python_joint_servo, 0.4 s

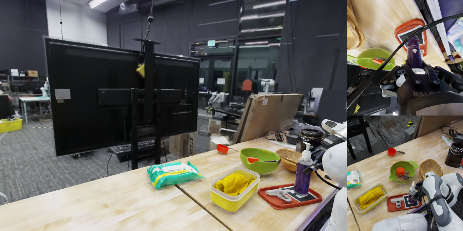R joints -19 -60 -68 -166 -15 115 -98, 181 -192 117, 48 46 -74, -69 73 1, 47. Camera -20 613 429, 79 -59 -18, -60 -80 3
arm.servo_j([-0.340, -1.051, -1.179, -2.901, -0.262, 2.013, -1.703])
arm.gripper.move(0.047)

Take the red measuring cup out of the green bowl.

arm.servo_j([-0.340, -1.049, -1.183, -2.907, -0.262, 2.026, -1.716])
arm.gripper.move(0.089)
